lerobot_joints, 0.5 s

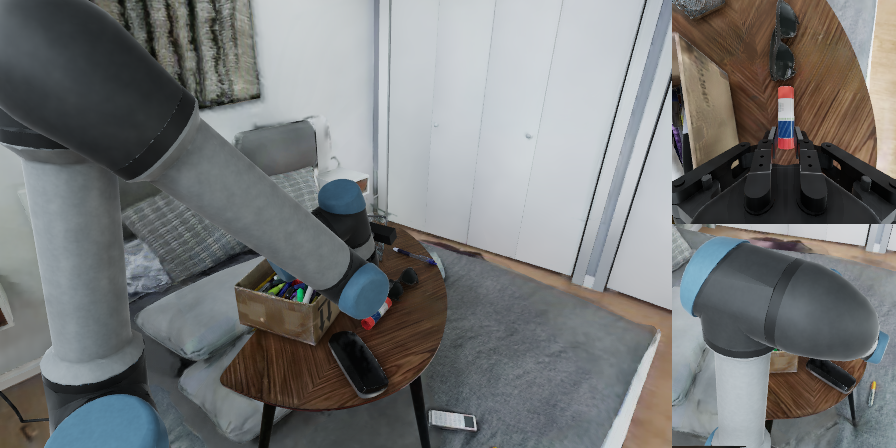R joints -198 -78 129 -158 -84 -17, 525 -3 73, 31 0 -95, 0 -100 0, 21. Camera -48 -365 599, 71 55 -45, 59 -81 -6
{"j1.pos": -197.9, "j2.pos": -78.4, "j3.pos": 129.2, "j4.pos": -157.9, "j5.pos": -84.4, "j6.pos": -17.1, "grip.pos": 24}

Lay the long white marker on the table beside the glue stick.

{"j1.pos": -184.5, "j2.pos": -88.6, "j3.pos": 125.6, "j4.pos": -139.1, "j5.pos": -104.0, "j6.pos": -25.2, "grip.pos": 25}
